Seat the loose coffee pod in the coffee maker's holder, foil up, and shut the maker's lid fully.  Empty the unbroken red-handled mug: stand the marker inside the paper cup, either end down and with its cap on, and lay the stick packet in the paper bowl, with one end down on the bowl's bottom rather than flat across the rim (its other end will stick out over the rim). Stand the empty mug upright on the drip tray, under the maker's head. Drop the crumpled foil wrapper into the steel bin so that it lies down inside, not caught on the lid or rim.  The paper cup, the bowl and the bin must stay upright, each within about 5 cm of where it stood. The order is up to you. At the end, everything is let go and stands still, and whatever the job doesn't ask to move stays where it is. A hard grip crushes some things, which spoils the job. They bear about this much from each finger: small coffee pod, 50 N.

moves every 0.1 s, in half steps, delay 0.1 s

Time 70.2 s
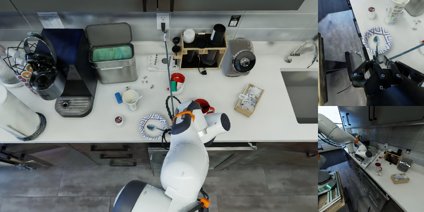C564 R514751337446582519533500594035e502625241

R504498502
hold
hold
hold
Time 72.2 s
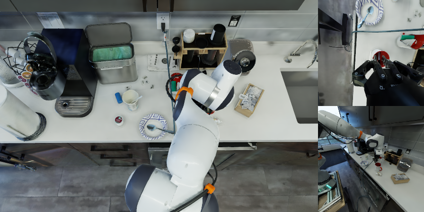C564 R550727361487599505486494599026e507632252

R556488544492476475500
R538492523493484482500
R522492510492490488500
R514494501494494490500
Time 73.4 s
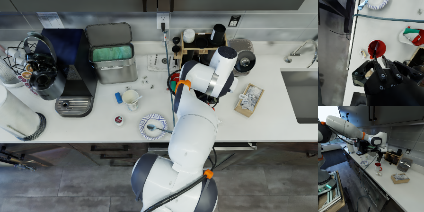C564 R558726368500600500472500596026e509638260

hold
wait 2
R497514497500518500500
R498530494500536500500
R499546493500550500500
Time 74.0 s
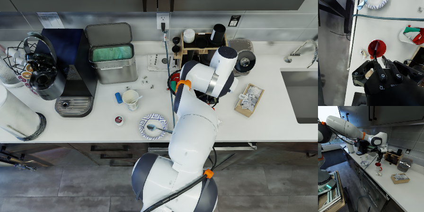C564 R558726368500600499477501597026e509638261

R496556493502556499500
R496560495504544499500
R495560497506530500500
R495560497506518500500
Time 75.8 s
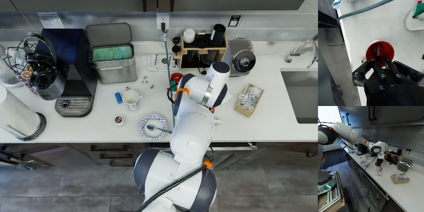C564 R559746367500600499506501600026e510642264

R496494495
R496494495
R497496497
R499498498
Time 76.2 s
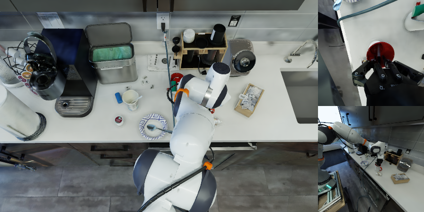C564 R558746367500600500507500600026e509641264

hold
hold
hold
hold
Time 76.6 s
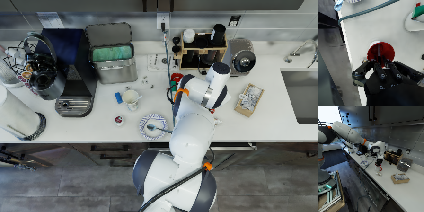C564 R558745367500600500506500600026e509641263

hold
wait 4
R501502502500500500474
R501502502500500500474
R501502502500500500476
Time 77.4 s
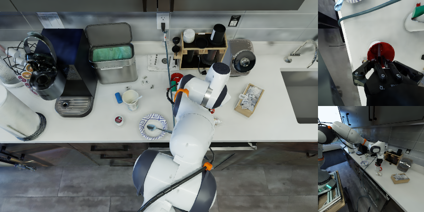C564 R558745367500600500506500600019e509641263

R501502502500500500486
R501502502500500500488
R501502502500500500488
R501502502500500500488
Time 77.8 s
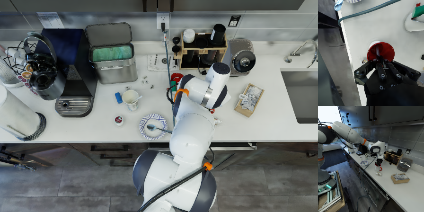C564 R558745367500600500506500600012e509641263

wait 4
R501470502
R501440502
R501390502
R498350494
R495318491
R494304487
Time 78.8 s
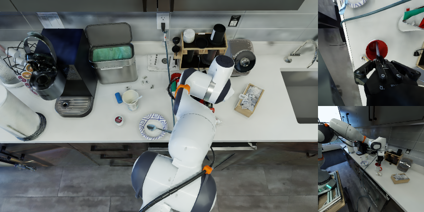C564 R559732368500600501506499600012e508639261

R480324486497496500490
R467350486497490500490
R430390483500470497490
R399420480503452495490
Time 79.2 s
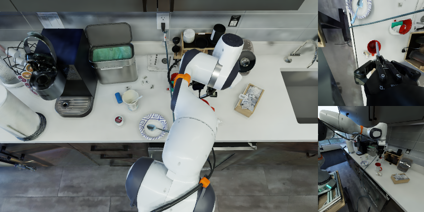C564 R556706368500600503502497600012e506634256

R374438475505442493490
R360446464505436490490
R360448459508434488490
R365450455510432487490
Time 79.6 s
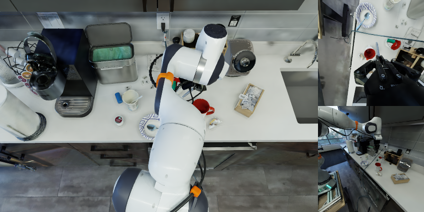C564 R537696369499600507473493596012e500629250

R372456457510432487490
R377464460511432485490
R382476469511434485490
R384484475512434487490
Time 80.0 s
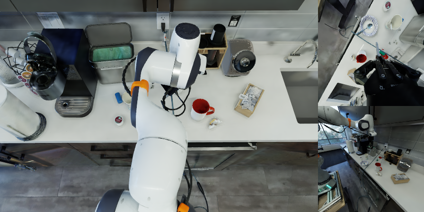C564 R515689367499599514440488579012e493624240

R375498485513434484490
R367508495514434483490
R360528508516434479490
R362544520517434477490
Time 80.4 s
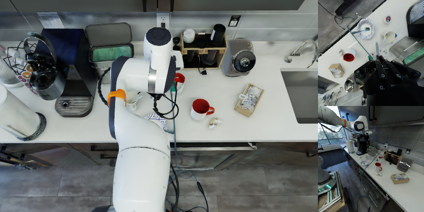C564 R494689368498598521416487553012e489622234

R370560529518436475490
R378572538518436475490
R394570542516442476490
R410564542513448478490
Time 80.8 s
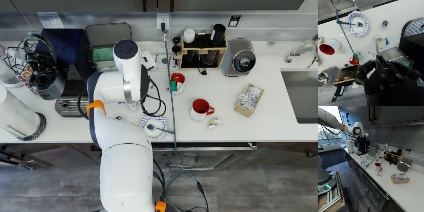C564 R471698373498596529403491521012e486622235

R440546535510462481490
R459528526508472485490
R483510517507484489490
R496498508505492490490
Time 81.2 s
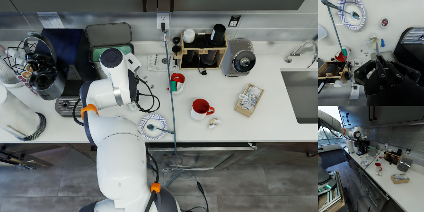C564 R460706378497594533400496502012e485624240

R504492505504496492490
R505492503504496492490
R503492503502496493490
R504492502502498493490
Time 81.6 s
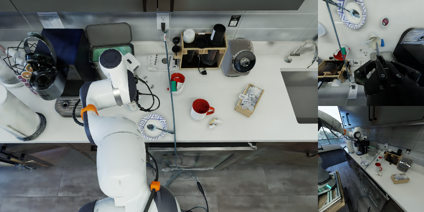C564 R460706379498594534400498500012e484624241

R503492503
R504492502
R503494500
R503496500
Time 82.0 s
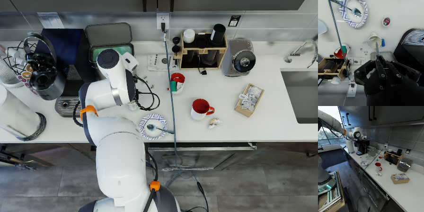C564 R460706379499594535400500498012e484624241

R504498499
hold
hold
hold
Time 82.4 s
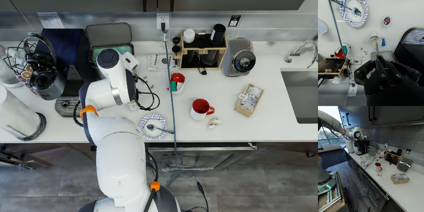C564 R460705379500594535400500499012e484624241

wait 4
R499528498
R496556501
R494594502
R494622505
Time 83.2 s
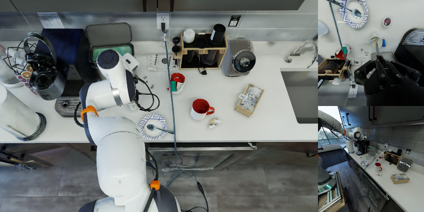C564 R460708379501594534400501500012e485624242

R494636508
R495638507
R497614505
R500588506
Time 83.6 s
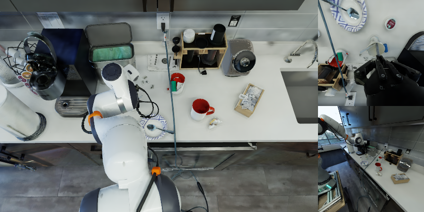C564 R460727379501595533400501499012e485627248

R500562506
R500546506
R498532504
R498526504
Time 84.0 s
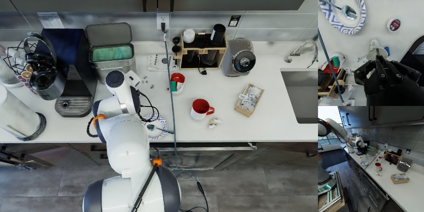C564 R460736379500595533400501499012e485629252

R498518504
R500514503
R498512501504500502514
R498512501504500502513
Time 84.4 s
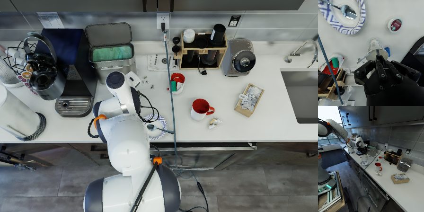C564 R460738379500595533400501499012e486630253

R498512501504500502513
R498512501504500502505
R498510501
R497508500
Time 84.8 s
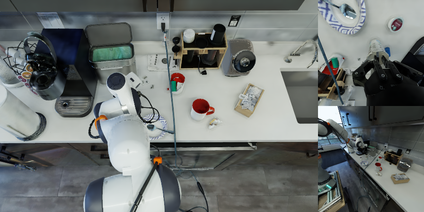C564 R460739379500594534400500499025e486630253

R496504501
hold
hold
hold
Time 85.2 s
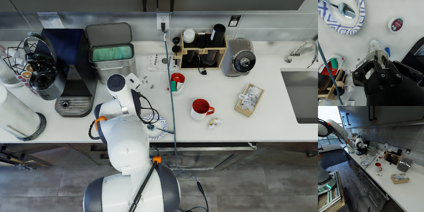C564 R459739379500594535400500499025e485630253

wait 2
R500466500
R500434500
R502404499
R502386493
R514394486494492500500
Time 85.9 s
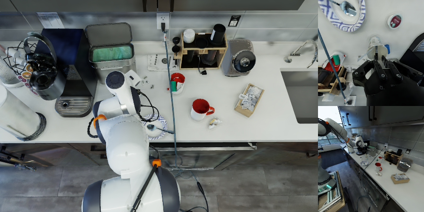C564 R460732381500593536400500501025e485628251

R526412481493486501500
R575440471490472503500
R619460465488462505500
R656480462488458505500
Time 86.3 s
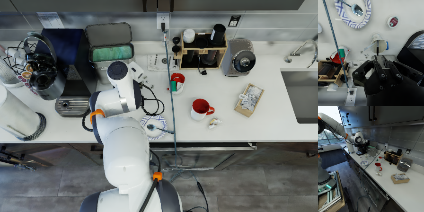C564 R466719380498594535400500494025e486625245

R672494459488458505500
R657504459494450505519
R635510462498444507519
R619512467502434509516
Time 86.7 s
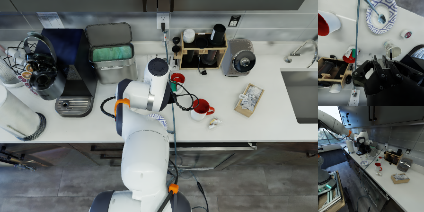C564 R493719376490595530404498474032e491624242

R610512472505430512507
R615516481508426512500
R621516492509424514500
R632520498510424515500
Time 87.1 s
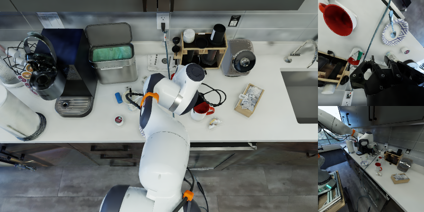C564 R514722370478594526417496444044e497626243

R639524503511424517500
R647526507513424518500
R650526510514424520500
R652526513514424520500
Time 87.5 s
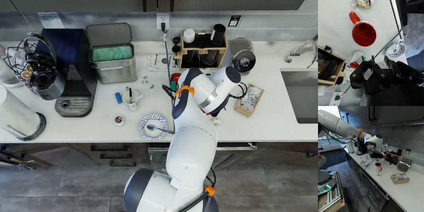C564 R537726366466592518442495418044e508632251

R655524516516422518500
R642522516514430517500
R631522515512438514500
R598516517510452512500
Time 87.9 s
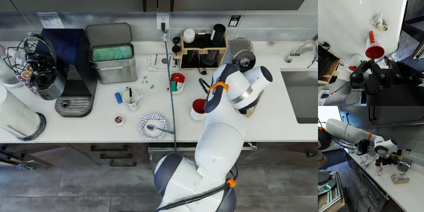C564 R559731364455589509474496404044e524646260

R571508519509464508500
R541500518508476506500
R522492513507484505500
R509488508505488506500
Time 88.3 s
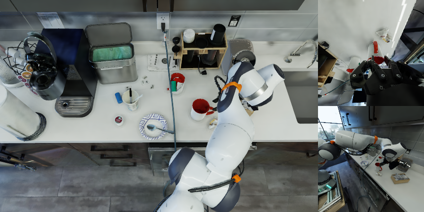C564 R569734365452588503488498401044e532661267

R507486502505490506500
R504486499505492506500
R503488497504492505500
R503492497504494505500
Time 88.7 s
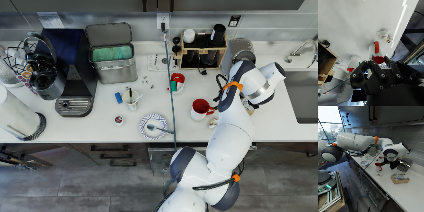C564 R570733366451587503491498400044e534665269

R503496497
hold
hold
hold
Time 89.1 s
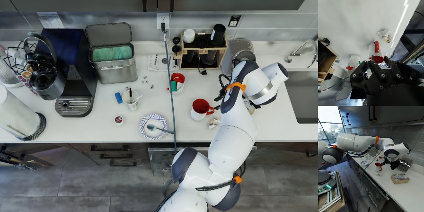C564 R571733366450586503493500400044e535666268

hold
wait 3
R494526500
R490552501498498501500
R486576502
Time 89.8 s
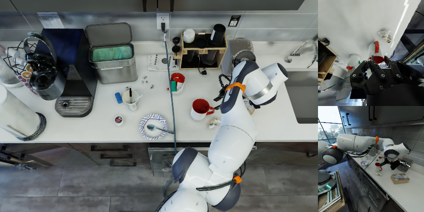C564 R570733366449586503494500400044e535667269

R485590507501498502500
R485588507503498503500
R484580506
R483558504
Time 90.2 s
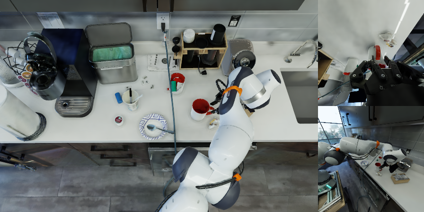C564 R568745366447585502495499400044e536669269

R480538504
R480522504
R481512503
R487506500
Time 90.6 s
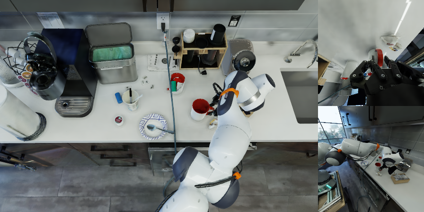C564 R566752367446584502496499400044e536670270

R492500499
R495498497
R495498497
R495498497
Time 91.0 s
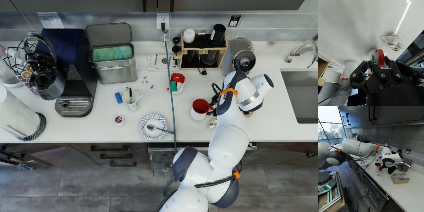C564 R565752367446584502496500400044e535670270

R493500495
R492502494
R494506492
R496506495
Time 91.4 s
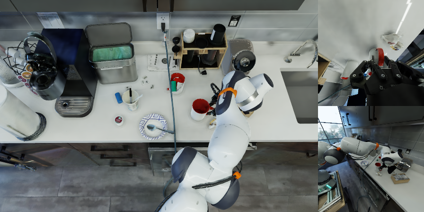C564 R565751367448585503496500400044e535667269

R499504498
hold
hold
R500498506
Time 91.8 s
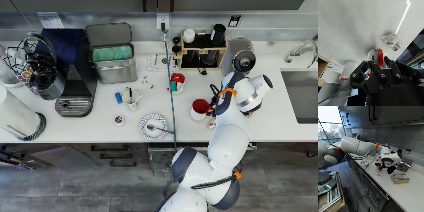C564 R565752366448585502495500400044e535666269

R498498504
R500500503
hold
hold
R501500502500500500460
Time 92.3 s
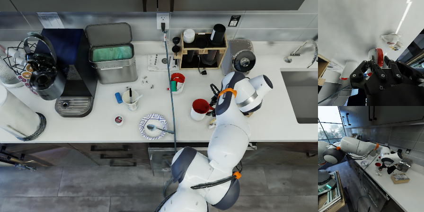C564 R564752366447585503495500400044e534666269

R501500502500500500460
R501500502498500501460
R500500503498500501469
R500500503498500501479
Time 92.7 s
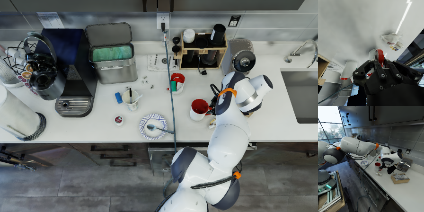C564 R565752366447585503495500400020e534666269

R500500503498500501483
R501500502498500501483
R501500502498500501483
hold
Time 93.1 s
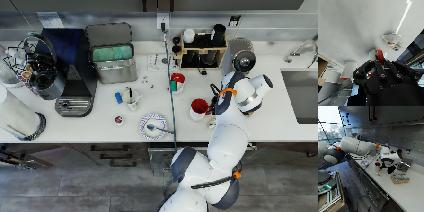C564 R565752367447585503495500400018e534667269

hold
hold
hold
R497472500
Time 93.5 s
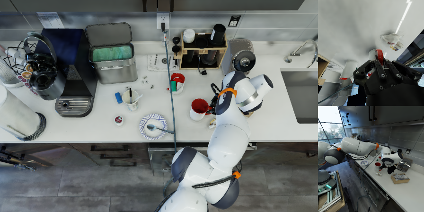C564 R565752367447585502496500400018e535668270

R496444498
R464416486502502499490
R433396473
R389382455504500499490
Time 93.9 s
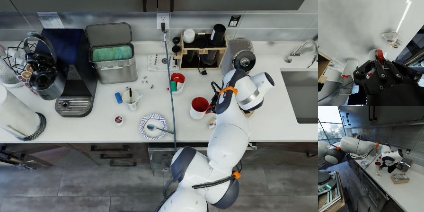C564 R564747367447585502495500400018e533665269

R356380438
R339386424504502499490
R334394412505504496490
R330406408505504496490
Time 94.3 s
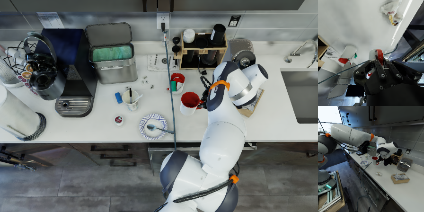C564 R546730365446584503497502400018e525648261

R330418408506506495490
R324436416506506495490
R320452424506506492490
R317472435505510493490
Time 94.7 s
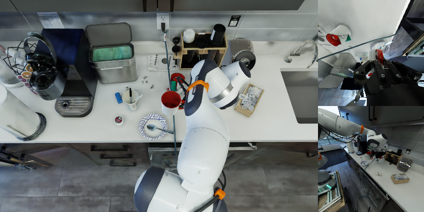C564 R521716357445584505497504400018e510631249

R316486444505514493490
R319502454503522495490
R325512460502528493490
R331524468500530494490
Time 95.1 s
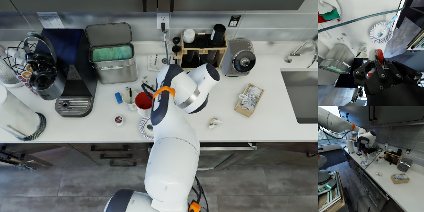C564 R492713353446584507493504400018e497624238

R335532472500532494490
R339542479500532494490
R344548486500530494490
R346552491500530494490
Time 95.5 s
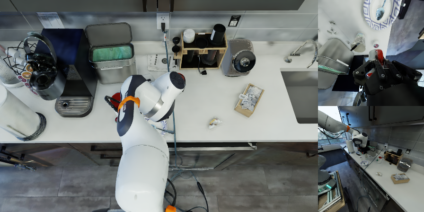C564 R464717353447584513480502402018e488621233

R348552497500528494490
R349554502499528496490
R349556507500528497490
R348558513502528499490
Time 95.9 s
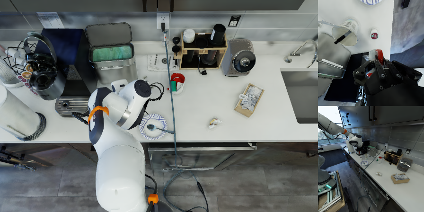C564 R437725353450585518467500405018e484622234

R347558517502526499490
R365554517502522496490
R381544520502518496490
R414528523503514497490
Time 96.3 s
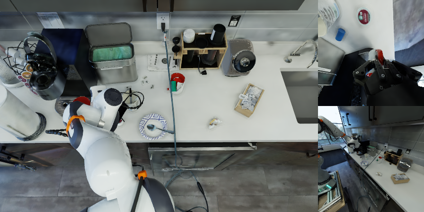C564 R413734353452585522456498410018e482625243

R441514524506510498490
R474502522509506498490
R493494519507504496490
R503490516509502495490
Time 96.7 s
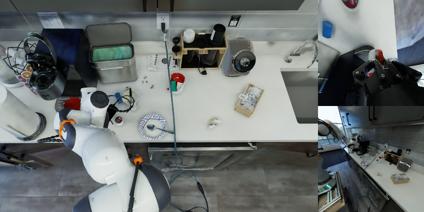C564 R403738354452585522451496413018e481628249

R505488512509500495490
R504488507509500495490
R502490506509500495490
R503492503507500496490
